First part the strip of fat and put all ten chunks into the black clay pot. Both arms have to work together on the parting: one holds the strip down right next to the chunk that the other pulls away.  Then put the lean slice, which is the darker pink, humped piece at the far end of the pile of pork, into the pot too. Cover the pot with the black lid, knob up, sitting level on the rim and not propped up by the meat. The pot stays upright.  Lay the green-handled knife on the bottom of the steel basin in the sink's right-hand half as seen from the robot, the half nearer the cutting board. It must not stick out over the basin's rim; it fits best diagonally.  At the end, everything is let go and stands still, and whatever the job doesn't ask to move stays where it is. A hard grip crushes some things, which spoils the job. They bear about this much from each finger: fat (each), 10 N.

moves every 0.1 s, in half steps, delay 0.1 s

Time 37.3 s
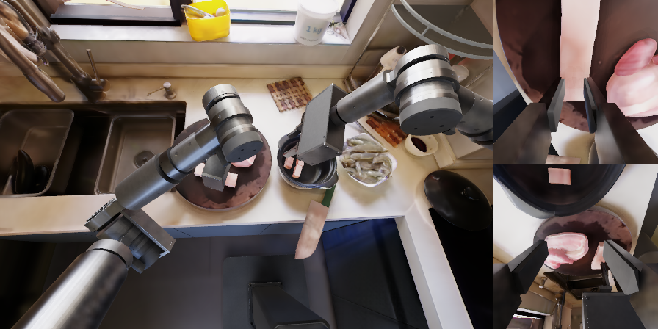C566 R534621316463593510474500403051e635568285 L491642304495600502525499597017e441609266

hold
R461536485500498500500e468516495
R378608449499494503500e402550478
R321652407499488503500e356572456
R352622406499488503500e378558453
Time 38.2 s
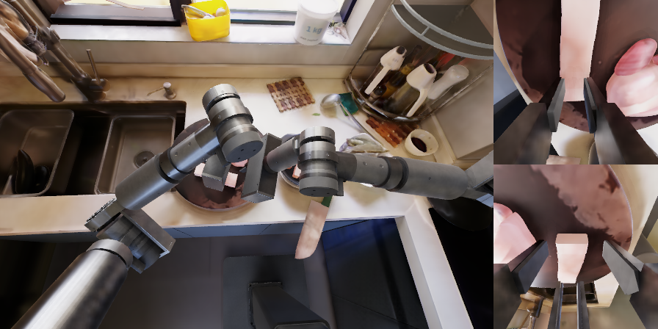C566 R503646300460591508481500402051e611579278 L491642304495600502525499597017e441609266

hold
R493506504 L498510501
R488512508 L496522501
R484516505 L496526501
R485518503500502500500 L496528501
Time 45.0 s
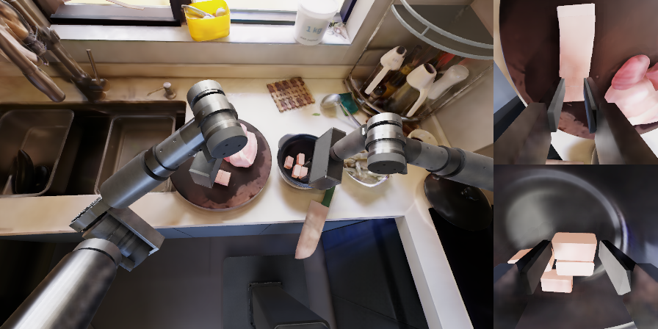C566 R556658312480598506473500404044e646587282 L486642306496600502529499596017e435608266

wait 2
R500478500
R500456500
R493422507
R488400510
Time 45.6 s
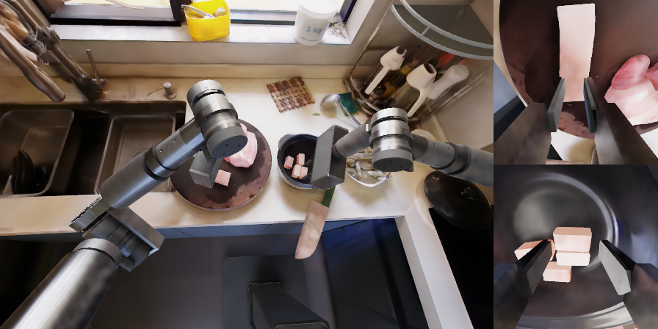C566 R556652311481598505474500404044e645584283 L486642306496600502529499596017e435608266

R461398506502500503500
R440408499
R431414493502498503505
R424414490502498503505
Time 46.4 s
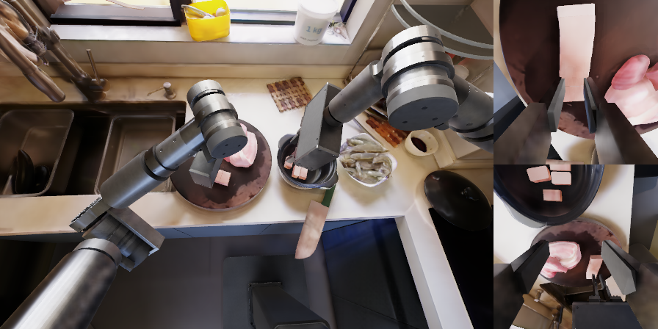C566 R531614309477597507474501403049e623563284 L486642306496600502529499596017e435608266

R478476495
R492492498
hold
hold
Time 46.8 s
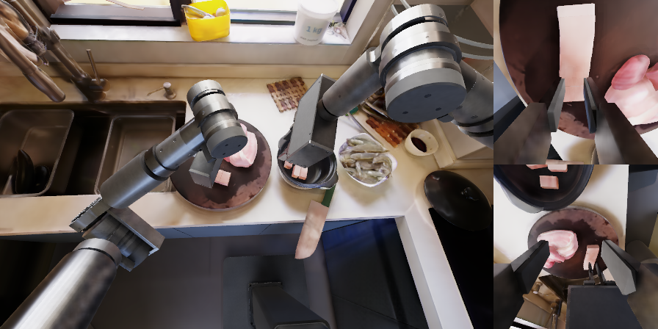C566 R529612309477597507473501404049e619561283 L486642306496600502529499596017e435608266

R491510501499500503500e499506498
R468538502503502508500e493520497
R440570499503502512500e486538493
R419596494504500517500e479552490
R411608485506500520500e480558487
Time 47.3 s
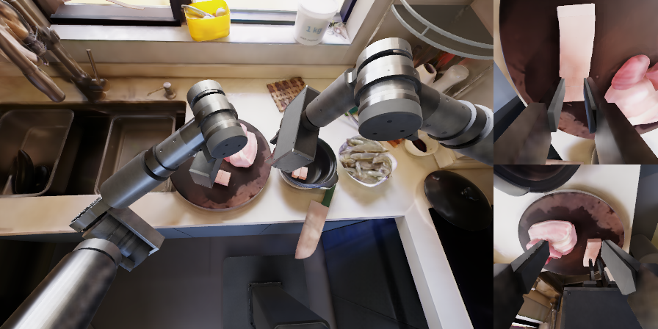C566 R519621310469595510473501404049e618565282 L486642306496600502529499596017e435608266

R414606475504498521500e480560484
R420592469503496519500e479554483
R436570468503496515500e482542483
R462542475501496509500e489526491
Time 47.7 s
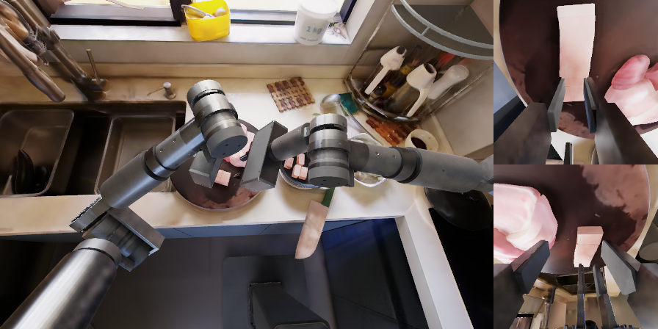C566 R501640306454588513474501403049e614576280 L486642306496600502529499596017e435608266

R487520487e497512495
R498506497
hold
hold
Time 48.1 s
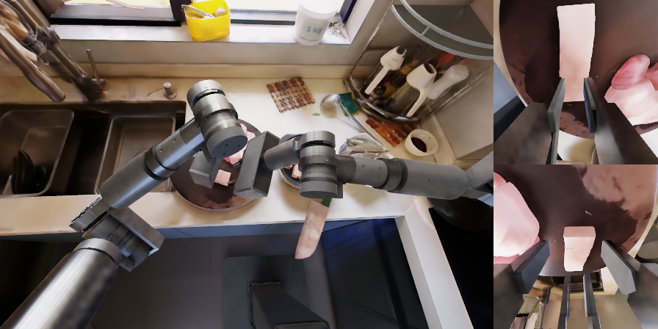C566 R498644304452587513475500403049e612579278 L486642306496600502529499596017e435608266

hold
R491508501 L498510501500502500500
R484516501500504500500 L497522499500504500500
R480518499 L498526497
R481520496500504500500 L496526498498502501500
R484522498 L497526499
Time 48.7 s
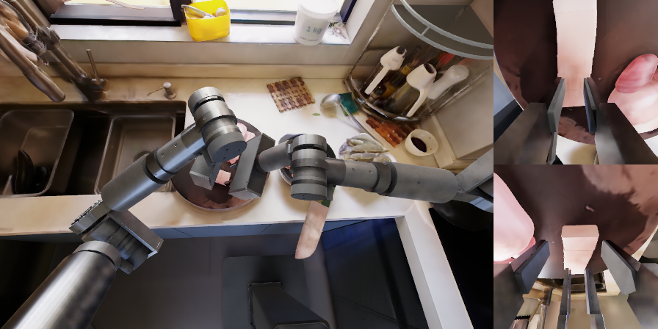C566 R494648304452587514472501404049e609581276 L486646306496600502532499595017e434610264

R484524498500504500500 L497528499
R490522499500504500495 L499524498
R495520496498500501495 L499518498
R498512497500500500484 L499510498
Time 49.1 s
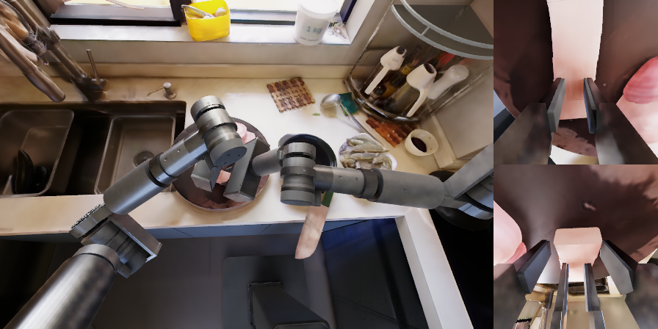C566 R492652304452587515470500405046e606583275 L486650306496600502532499595017e433611263

R499504498500500500485 L499504498
R500500500500500500495
hold
hold
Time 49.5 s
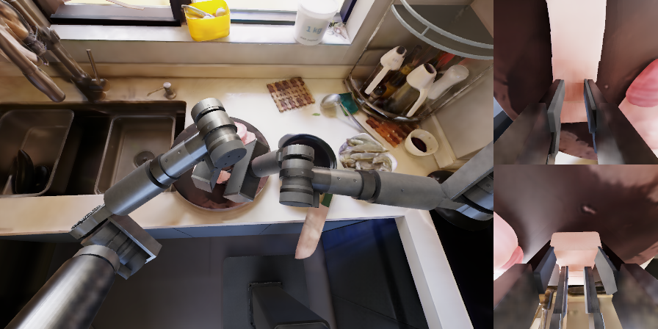C566 R492653304452587515470501404032e606583275 L486651306496600502532499595017e433612263

hold
R506500498
R511500495
R518498495
R524496496 Le510510493
R524490496e524510508 Le510512493
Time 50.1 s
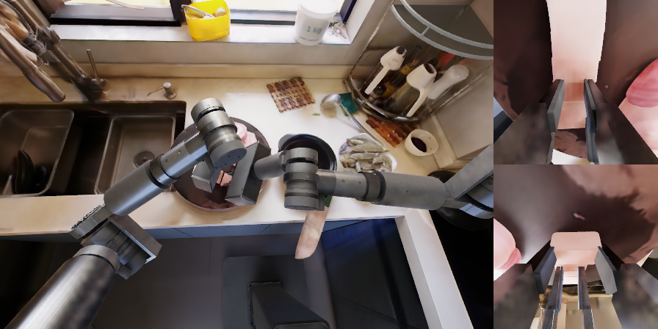C566 R494652302452586515471500404032e609584276 L485651306495600503531499595017e433612263

R522484497e522506507
R518480495
R519480497
R514478500 L502490503
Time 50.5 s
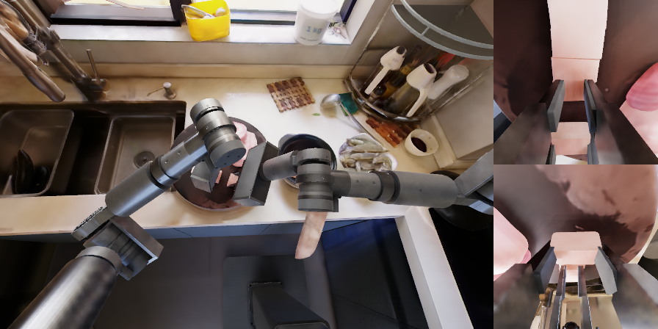C566 R498649301452587515471501404032e613584277 L485651306495600502531499595017e434613262

R511476505499500498500 L503482505
R512472507498500494500 L503476505
R512468507497498492500 L502472503
R512466507498498494500 L488472503502506499500
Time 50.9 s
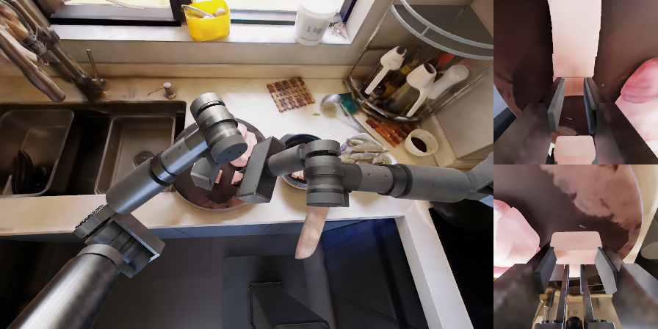C566 R502645302455588514471500404032e614580279 L485648306495600502531500595017e434611264

R513466508500498493500 L474472505502508499500
R510472508499498491500 L476476507501506502500
R506474506498500494500 L479480509501506502500
R501484502 L489488505e484484505
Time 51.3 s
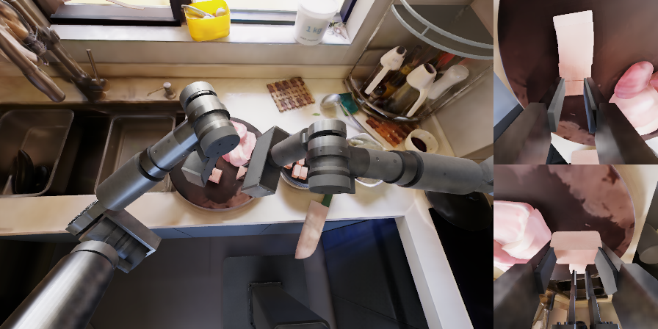C566 R505639303460591512472500404032e613575279 L482643307495600502536499593017e432609265

R501494502 L497496502e488490503
hold
hold
hold
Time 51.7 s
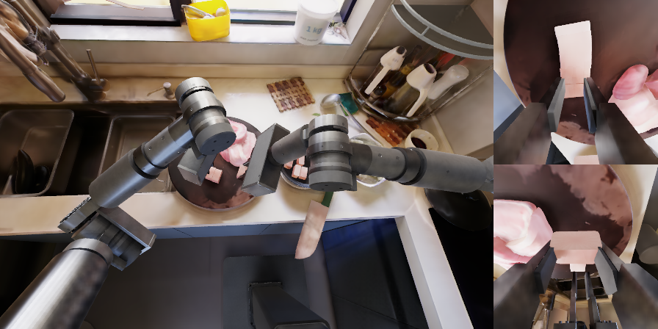C566 R505637303461591512472500404032e614574280 L481642307495600503537499593017e431607266

R522502512499500498500e516500506
R581504543498500497500e564506520
R651504573498500494500e622512529
R699502584497500492500e661514526
R715498579498502494500e675512514
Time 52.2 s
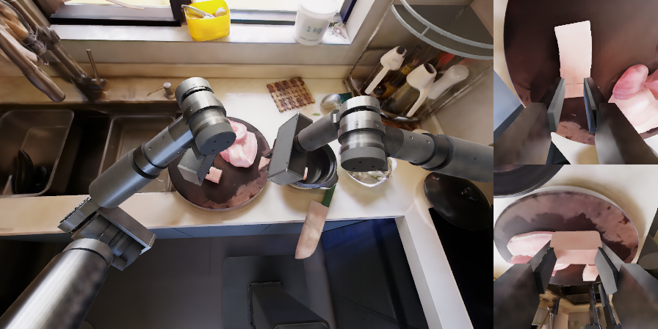C566 R525637312464593510474500403032e629575283 L481642307495600503537499593017e431607266

R694498561500504493500e656506500
R631500536e602502495
R556500516e544502495
R513500506
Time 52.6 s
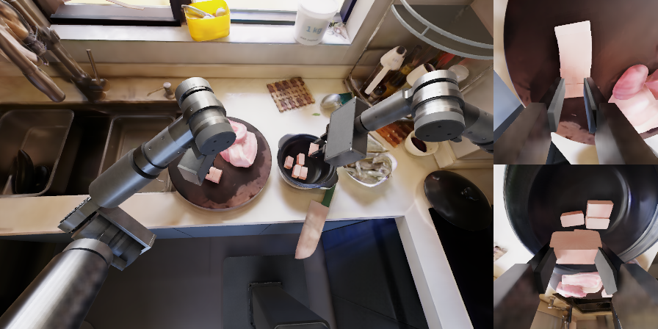C566 R558637322468594510473501404032e655576284 L481642307495600503537499593017e431607266

hold
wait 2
R500512500
R500524500
R502528499
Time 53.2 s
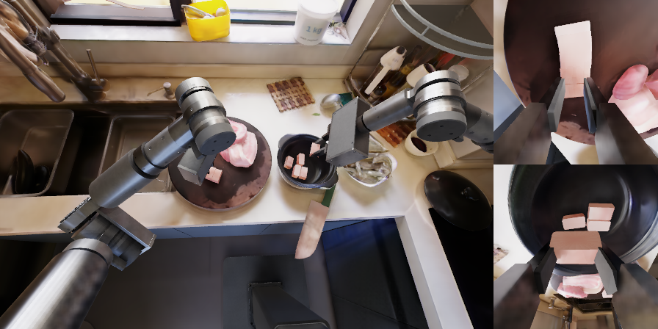C566 R559638322467594510473500404032e656577284 L481642307495600503537499593017e431607266

R501528497
R499528498
R500528500
R502528499
